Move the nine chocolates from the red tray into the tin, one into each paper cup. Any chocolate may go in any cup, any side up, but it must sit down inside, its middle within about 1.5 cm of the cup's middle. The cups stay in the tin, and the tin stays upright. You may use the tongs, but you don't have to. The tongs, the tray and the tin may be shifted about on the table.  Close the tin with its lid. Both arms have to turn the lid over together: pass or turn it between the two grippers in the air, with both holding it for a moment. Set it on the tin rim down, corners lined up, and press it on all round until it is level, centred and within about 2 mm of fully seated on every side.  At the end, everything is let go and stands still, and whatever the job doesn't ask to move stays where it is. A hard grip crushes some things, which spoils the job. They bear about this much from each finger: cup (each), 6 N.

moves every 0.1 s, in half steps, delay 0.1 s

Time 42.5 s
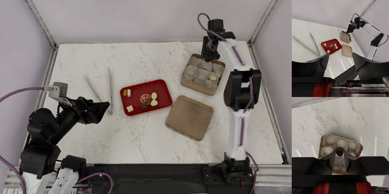C560 R574717430508583555599502484030 L458662338551513585577450461087

R507498522507502504490
R503498517507500504490
R499494515507500504490
R495494515507500504490
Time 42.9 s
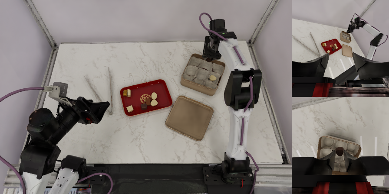C560 R576717431508583555598502483030 L458662338551513585577450461087

R493494514508500502490
R493494514508500502490
R494494512507500504490
R495496509
R496500503
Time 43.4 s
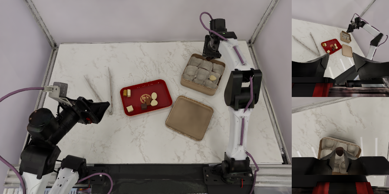C560 R576717433508582557598503483030 L458662338551513585577450461087

hold
hold
R500504496
R500504496
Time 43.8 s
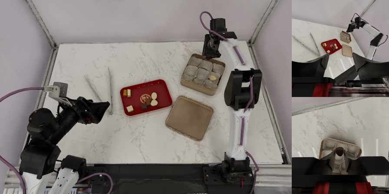C560 R575716434507581558598504483030 L458662338551513585577450461087

R500504496
R500504496
R500504496
R500504496
R500504496
R500504496
R500504496
R500504496
R500502496
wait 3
